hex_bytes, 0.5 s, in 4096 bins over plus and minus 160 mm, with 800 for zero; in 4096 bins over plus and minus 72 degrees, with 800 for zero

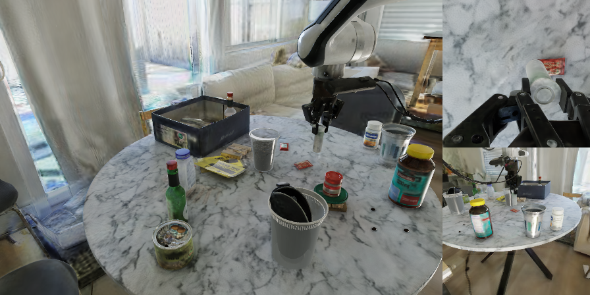R 300 363 825, 0 100 1, -94 1 -34, 35. Camera 499, -1 45 89, 100 3 0

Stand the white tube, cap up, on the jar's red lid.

D30A715897FB8087F7FD5
